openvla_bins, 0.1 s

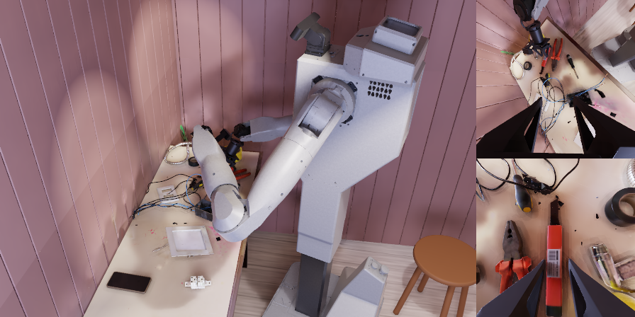R -82 46 2251, -49 83 28, -38 -49 79, 38. L -106 -9 1878, 13 36 92, 62 70 -36, 54. Base. Camera 1335, 0 -83 -56

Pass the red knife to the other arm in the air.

127 130 130 128 128 128 107 128 128 128 128 128 128 152 128 128 128
